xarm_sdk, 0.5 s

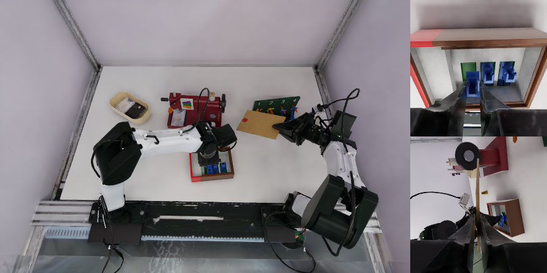R 269 -262 189, 66 68 -33, -15 -30 -94, 3. L 186 -18 58, 29 0 -96, 9 -99 3, 14. Camera -147 -22 874, 48 2 -88, 2 -100 -1
right.set_servo_cartesian([269.4, -262.1, 188.7, -109.1, -5.6, -42.2])
right.set_gripper_position(35)
left.set_servo_cartesian([186.0, -18.1, 58.1, 178.0, -16.5, 6.0])
left.set_gripper_position(150)

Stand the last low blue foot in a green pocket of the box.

right.set_servo_cartesian([269.4, -262.1, 188.9, -109.0, -5.7, -42.2])
right.set_gripper_position(0)
left.set_servo_cartesian([185.4, -12.5, 42.1, 180.3, -17.6, 5.9])
left.set_gripper_position(0)
